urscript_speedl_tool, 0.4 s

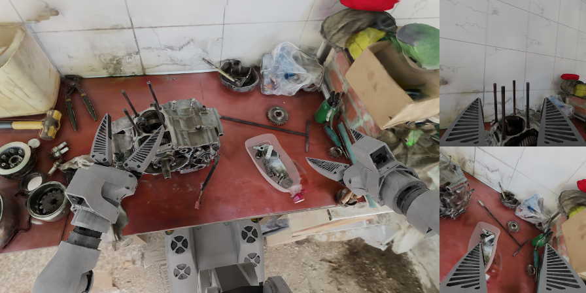R 330 569 306, -14 65 75, 80 -37 47, 119. L -157 519 319, 23 -6 97, 97 -7 -23, 120. Camera 830, 7 88 46, 100 -8 0

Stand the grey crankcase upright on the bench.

speedl(in_tool([0.000, 0.000, 0.000, 0.00, 0.00, 0.00]), a=5) # right
rq_move(3) # right
speedl(in_tool([-0.006, 0.033, 0.005, 0.66, -0.01, -0.01]), a=5) # left
rq_move(0) # left
